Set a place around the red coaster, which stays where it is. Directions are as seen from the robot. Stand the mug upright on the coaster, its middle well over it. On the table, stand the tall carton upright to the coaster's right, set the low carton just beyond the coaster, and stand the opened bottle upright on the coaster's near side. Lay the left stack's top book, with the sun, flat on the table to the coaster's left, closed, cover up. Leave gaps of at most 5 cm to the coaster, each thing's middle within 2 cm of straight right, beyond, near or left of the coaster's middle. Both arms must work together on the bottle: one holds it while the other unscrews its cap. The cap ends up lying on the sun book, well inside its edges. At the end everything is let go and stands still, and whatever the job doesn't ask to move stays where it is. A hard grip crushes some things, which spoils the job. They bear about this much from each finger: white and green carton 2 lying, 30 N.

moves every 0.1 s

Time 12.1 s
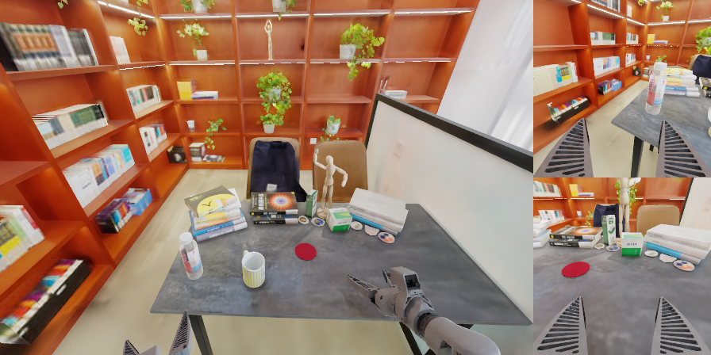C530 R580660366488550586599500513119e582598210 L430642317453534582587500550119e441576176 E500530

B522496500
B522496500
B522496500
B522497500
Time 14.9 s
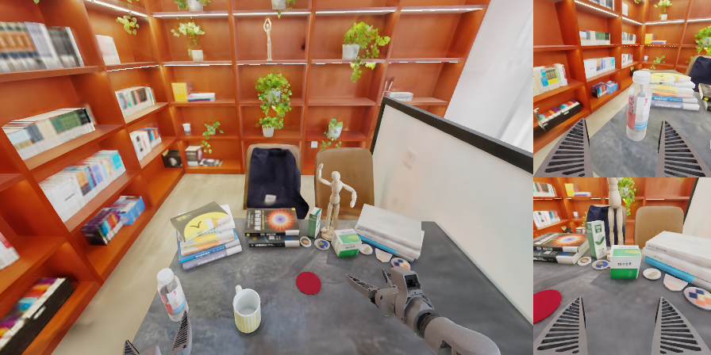C530 R581666367488550586599500514119e584604211 L432647318453534581587500550119e443582177 E500530

B522497500
B522497500
B522497500
B522497500
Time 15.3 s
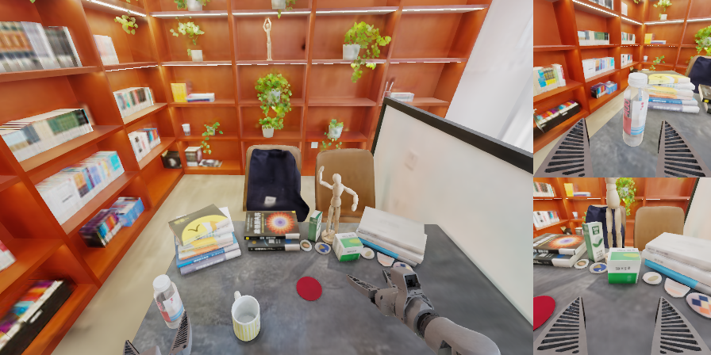C530 R582663366488550586599500514119e585602210 L433645317453534581586500550119e445580176 E500530

B521496500
B521496500
B521496500
B521497500
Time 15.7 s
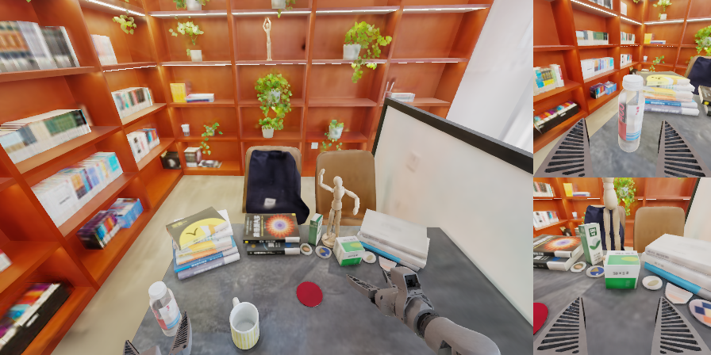C530 R582665366489550586599500513119e582603210 L432646319454534582587500549119e441581177 E500530

B521497500
B522497500
B522497500
B517497500
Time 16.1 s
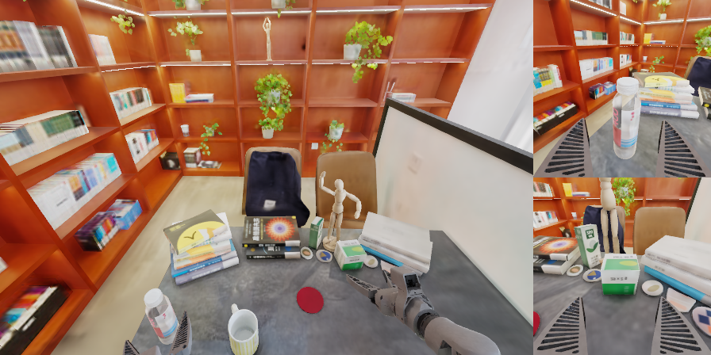C530 R584666369488550586599500514119e587604212 L435647319453534581586500550119e446582178 E500530

B512497500
B507498500
hold
hold
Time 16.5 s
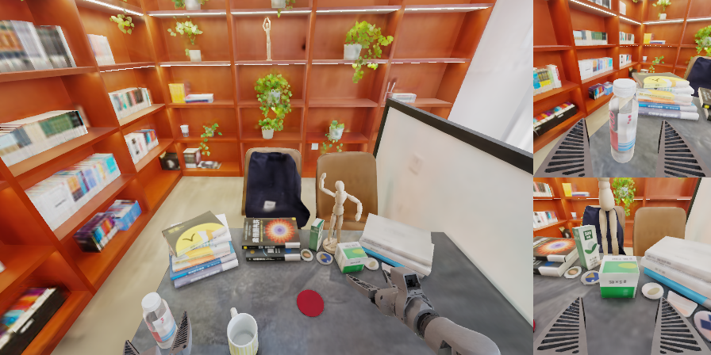C530 R581665366488550586599500514119e582603210 L431646317453534582587500550119e442581176 E500530

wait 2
R499500502
R498499504501501500500
R497499506
R498498507
R498498512
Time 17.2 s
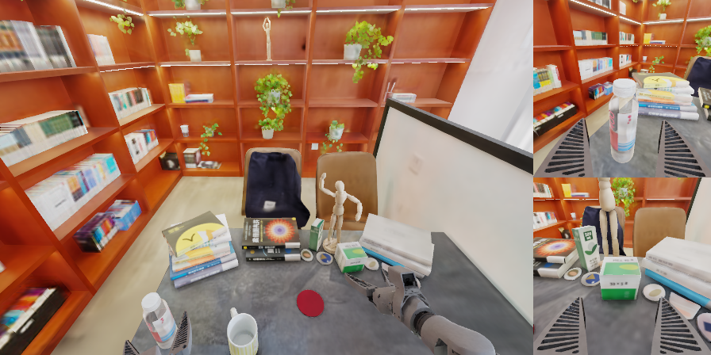C530 R580665368488550586599500513119e582603211 L431646317453534582587500550119e442581176 E500530

R497499515
R498499517
R498499517500500499500
R499499512
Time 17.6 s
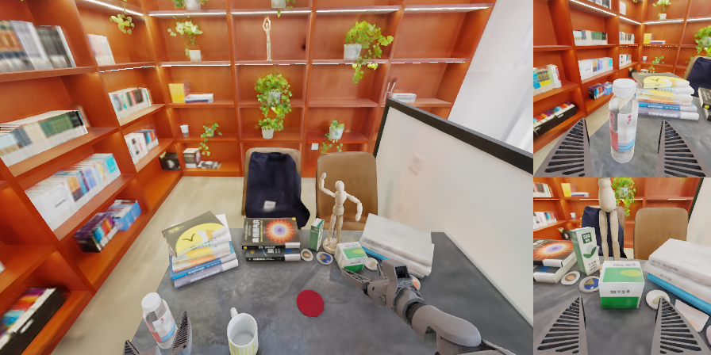C530 R578665373488550586599500513119e581605216 L431646317453534582587500550119e442581176 E500530

R499500512
R499503514
R499502515
R499503515
